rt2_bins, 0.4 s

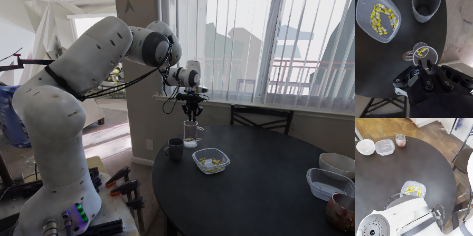R 686 282 173, 2 -2 -100, -41 91 -2, 25. Camera 21 -518 611, 53 76 -38, 82 -57 1

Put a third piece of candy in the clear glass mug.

0 123 87 133 127 129 162 184
